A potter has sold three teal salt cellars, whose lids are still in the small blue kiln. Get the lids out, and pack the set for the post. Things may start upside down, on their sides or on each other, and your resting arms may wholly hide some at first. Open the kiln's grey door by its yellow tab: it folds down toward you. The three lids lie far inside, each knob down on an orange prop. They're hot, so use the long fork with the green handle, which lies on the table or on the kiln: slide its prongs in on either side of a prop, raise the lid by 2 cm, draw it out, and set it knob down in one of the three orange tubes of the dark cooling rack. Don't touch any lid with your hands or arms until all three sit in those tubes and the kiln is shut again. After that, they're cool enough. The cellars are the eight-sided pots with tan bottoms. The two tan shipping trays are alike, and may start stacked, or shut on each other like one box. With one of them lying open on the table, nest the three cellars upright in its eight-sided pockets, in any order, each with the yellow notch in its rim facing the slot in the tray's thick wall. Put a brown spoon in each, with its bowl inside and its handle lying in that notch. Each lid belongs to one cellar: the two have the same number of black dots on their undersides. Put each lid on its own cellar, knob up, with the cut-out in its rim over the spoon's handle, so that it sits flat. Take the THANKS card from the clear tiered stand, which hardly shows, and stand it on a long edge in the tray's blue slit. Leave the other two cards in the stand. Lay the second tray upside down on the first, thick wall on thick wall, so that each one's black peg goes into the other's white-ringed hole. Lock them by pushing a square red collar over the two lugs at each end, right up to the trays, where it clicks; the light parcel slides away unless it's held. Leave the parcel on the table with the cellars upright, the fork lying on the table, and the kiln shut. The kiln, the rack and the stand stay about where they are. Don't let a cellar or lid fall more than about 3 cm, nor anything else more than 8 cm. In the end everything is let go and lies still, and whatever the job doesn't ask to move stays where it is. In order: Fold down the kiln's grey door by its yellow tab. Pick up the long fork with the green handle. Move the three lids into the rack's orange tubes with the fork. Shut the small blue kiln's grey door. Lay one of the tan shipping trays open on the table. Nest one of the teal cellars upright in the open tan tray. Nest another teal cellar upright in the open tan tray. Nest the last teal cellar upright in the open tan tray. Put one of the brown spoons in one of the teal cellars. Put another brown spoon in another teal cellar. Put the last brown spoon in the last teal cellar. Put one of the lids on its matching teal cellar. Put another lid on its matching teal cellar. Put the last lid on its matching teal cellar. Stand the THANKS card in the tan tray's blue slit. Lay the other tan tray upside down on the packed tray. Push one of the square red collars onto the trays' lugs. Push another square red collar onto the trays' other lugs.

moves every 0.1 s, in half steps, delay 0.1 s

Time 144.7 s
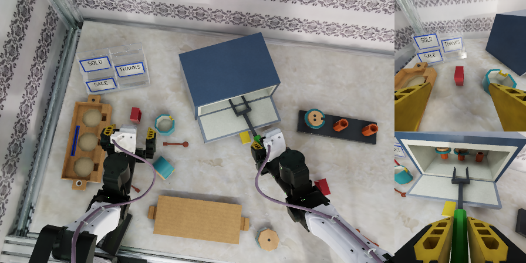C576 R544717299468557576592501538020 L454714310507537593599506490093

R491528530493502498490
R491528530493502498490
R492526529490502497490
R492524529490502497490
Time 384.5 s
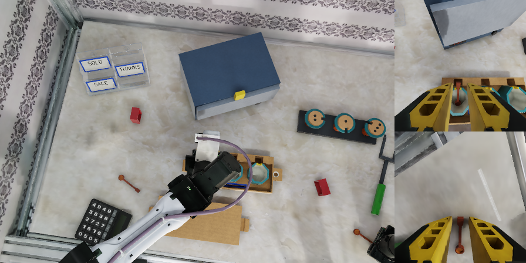C576 R627733222514599490439501421026 L509709289514578561599492487021

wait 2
R499500498498502501474
R499500498498502501474
R499500498500502500492
R500500500500502500492
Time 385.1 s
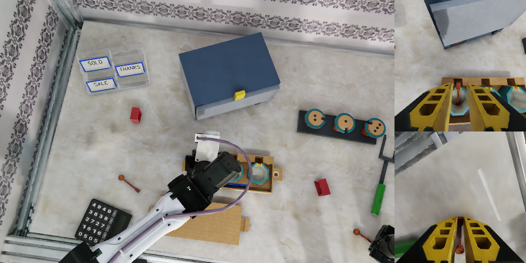C576 R627733222514599490439501421009 L509709289514578561599492487021

R500500500500502500492
R500488500506502495492 L489502493498516507500
R500476500513500490492 L480502485497532512500
R498458497521500481492 L467500480495546517500
R497444500527500473492 L461488483496554518500
R477440513523486471492 L459480487498556517500
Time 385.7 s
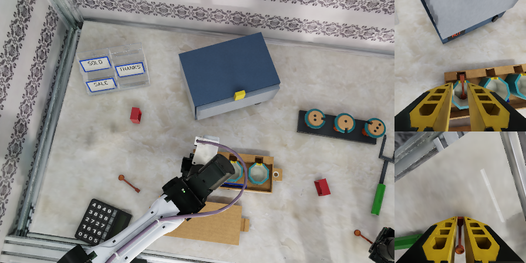C576 R627729222521598499439512421009 L504711286518581555596498471021

R457444523513474474492 L460484481496560521500
R442450536505464478492 L460492475495562522500
R442454536504464476492 L458494472493562523500
R465464520504480482492 L470496478495548517500
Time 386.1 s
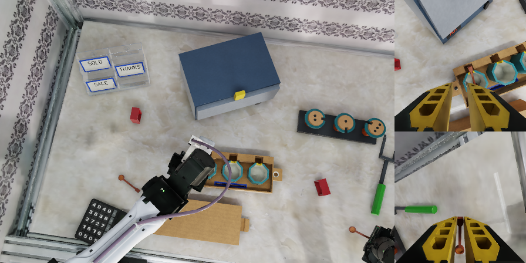C576 R618721228531594511459524412009 L498709284524585548585506448021

R473458527507480479492 L471496477495546517500
R470450536508478478492 L469496476495550517500
R473452540509478480492 L471496480496540514500
R470444549517476479492 L465494479496544514500
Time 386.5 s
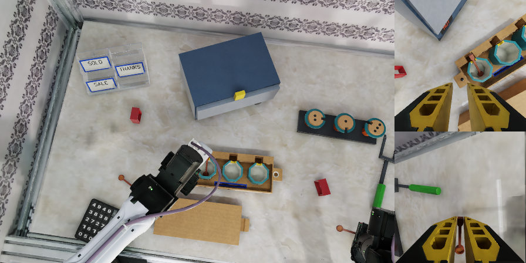C576 R611718233535592517477526406009 L493709282525588541573511432021

R465442553518474478492 L465494474494548515500
R470448546516476482492 L471494480496540511500
R467446552518476481492 L470492478496542511500
R462450555517472479492 L469490476494546512500
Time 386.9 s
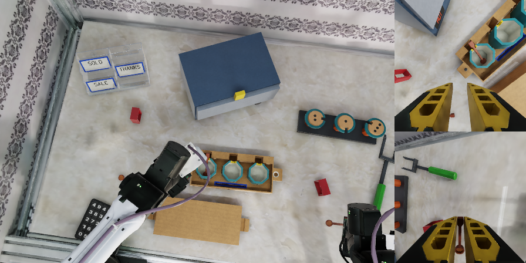C576 R605714238538589526493531405009 L489709279526591533558513420021

R466456550516474482492 L472488481495538509500
R461454554516472482492 L471486482497542510500
R454450562519468479492 L472482481497548510500
R459454558518472484492 L480478488499538506500
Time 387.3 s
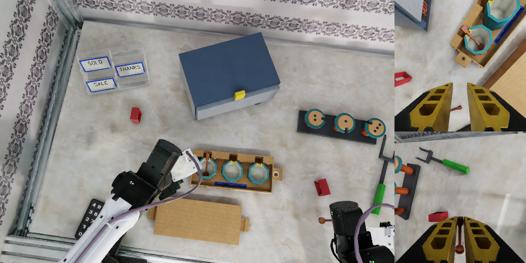C576 R597712243540585533513531406009 L483710276524594525542513410021

R456452563520470484492 L477480487501540507500
R451448567521464481492 L476480489501546507500
R456452560519468485492 L479480493501536504500
R448448567520464484492 L478482492499540506500
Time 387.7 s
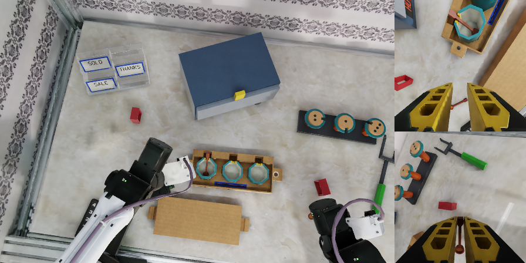C576 R590709249539582542531531410009 L478711274522596519525513404021

R443446570521462481492 L476486489499546508500
R449450561519468485492 L481484492499538506500
R444448565520464487492 L476488489498540507500
R439444568520460484492 L473492485496544508500
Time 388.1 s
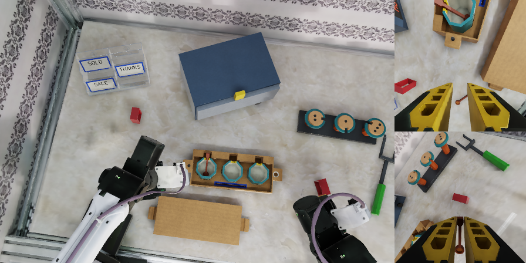C576 R583707255537578550548530417009 L474712273519597515508514401021

R446448561520466487492 L479490489497536505500
R438446564522462485492 L474494487496540508500
R434442568522458485492 L469496486496544511500
R443446560520466487492 L473496488495536509500
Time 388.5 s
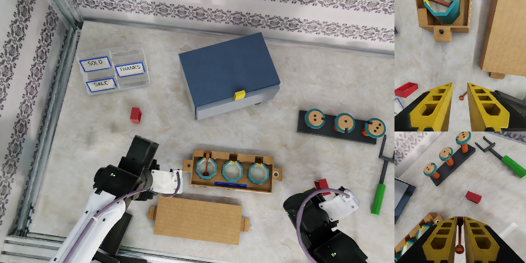C576 R576705260532575558565527429009 L470712272516598511489513401021

R435444566521462488492 L469498486494538512500
R427444568523458487492 L464502483494542515500
R438448560521464491492 L467500488493534513500
R428446564523460490492 L460504485492538516500
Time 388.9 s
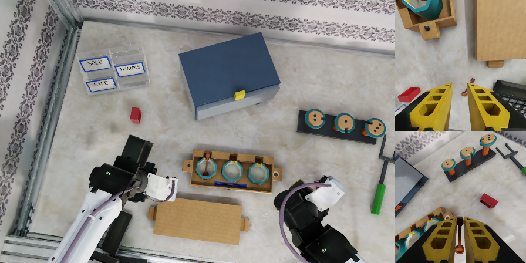C576 R568703267526571565579523443009 L466713270514599508472511405021

R421446568524456489492 L455508482491542520500
R406450574523448487492 L448512483490548523500
R398452578523444487492 L444516481491550525500
R398450578524446489492 L448526483492546522500
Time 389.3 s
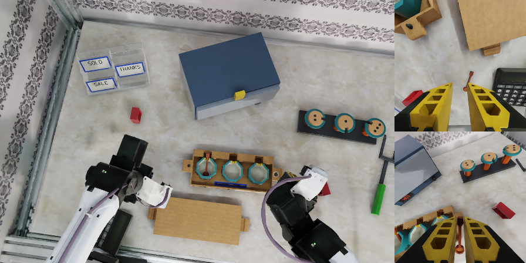C576 R560703273519568571591515461009 L462713270508599506453509412021

R402450573524448491492 L454534480491540520500
R415448560522458495492 L462534481491530517500
R432460549517468499492 L473534485491518512500
R443470540514476502492 L480534488492508509500
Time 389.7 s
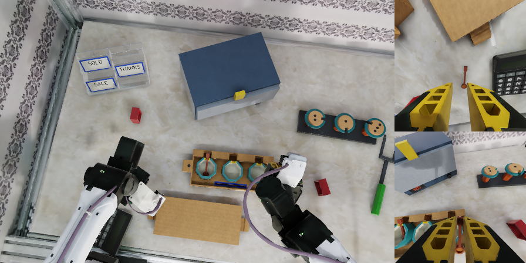C576 R552704280511566575597508479009 L458717268503600503439504421021

R450478537511482501492 L483534488491502507500
R455478533511486504492 L484530490492500506500
R460472529511488507492 L487522493494500505500
R463470527512492509492 L487514493494500505500
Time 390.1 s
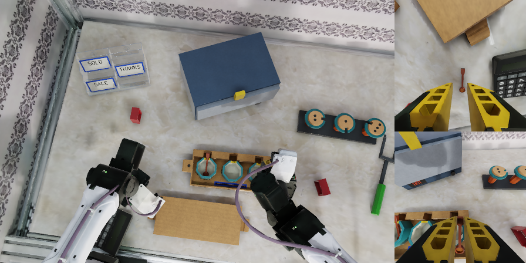C576 R550708281510568573599503484009 L457721267502600501439502421021

R464470526512494509492 L487510493494500505500
R467474526512494509492 L487510493494500505500
R469476525512496509492 L487510493494500505500
R469472525513496510492 L487510493494500505500
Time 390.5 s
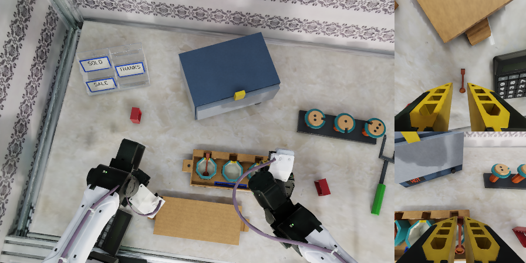C576 R550710281510569572599502484009 L457721267502600501439502421021

R469468525513496510492 L488510491494500505500
R469462525514496512492 L491506492
R469460525514496512492 L495502494
R469460525514496512492 L496500495
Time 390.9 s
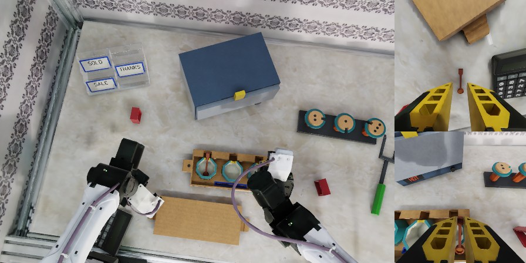C576 R550710281511569571599501484009 L456722266500600500439500421021

R469460525514496512492 L496500495
R471466521513496510492 L499500496
R479478512509496508492 L499500496
R488490504505496503492 L499500496
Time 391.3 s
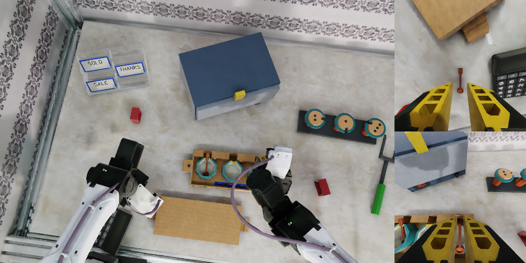C576 R547706284507565575599506485009 L456722266500600499439499421021

R496496501 L499500496
L499498496
hold
hold
